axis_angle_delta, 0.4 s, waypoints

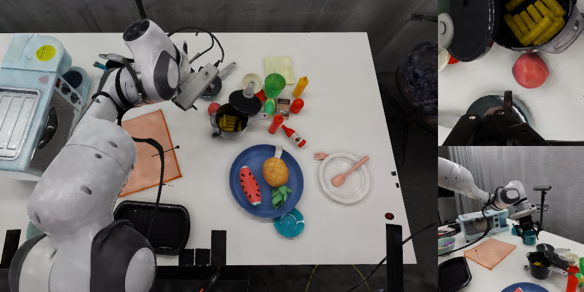R 764 -110 123, 1 -36 -93, -69 67 -27, 70. Camera 345 -165 882, 32 0 -95, 0 -100 0

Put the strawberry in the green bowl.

position: 1.6 -3.0 -6.4; rotation: -0.69 0.02 -0.72 2.4; gripper: 7.0
